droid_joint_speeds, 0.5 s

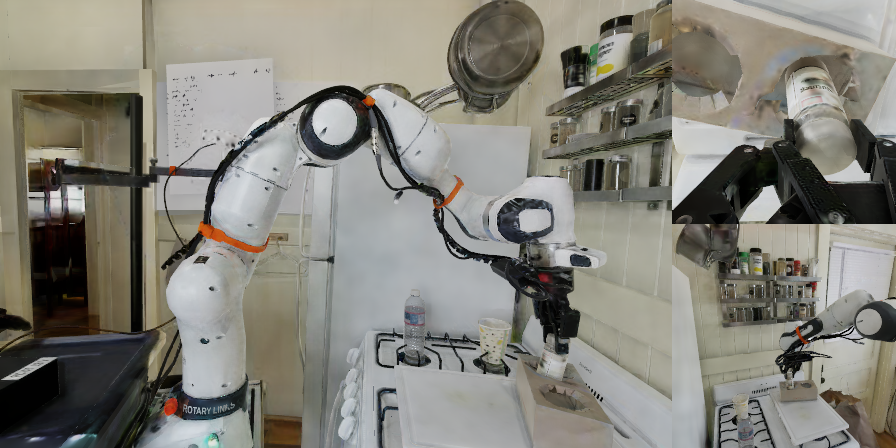R joints -6 21 0 -102 -2 132 14, 679 -72 176, 14 -5 -99, 34 94 0, 44. Camera 76 -618 456, 22 97 -8, 97 -22 5

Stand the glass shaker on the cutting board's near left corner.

[0.05, -0.42, 0.02, -0.36, -0.01, -0.05, 0.07, 0.95]
